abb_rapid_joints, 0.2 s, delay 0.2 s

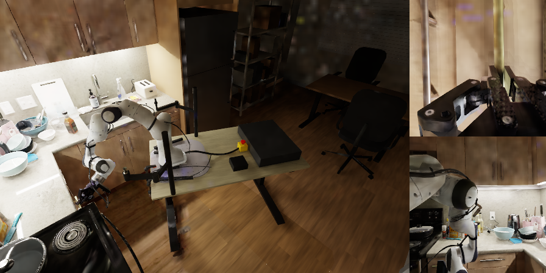R joints -17 55 22 -114 127 131 -82, 621 207 -86, 63 70 -34, 32 16 93, 13. Camera 6 1241 1117, -20 -78 -60, -97 25 0
MoveAbsJ [-16.7,55.1,22.3,-113.6,126.8,131.1,-81.8], vmax, fine, tool0;
g_MoveTo 12.9;

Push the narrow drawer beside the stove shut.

MoveAbsJ [-14.5,57.0,22.4,-109.2,129.3,132.5,-82.7], vmax, fine, tool0;
g_MoveTo 0.1;
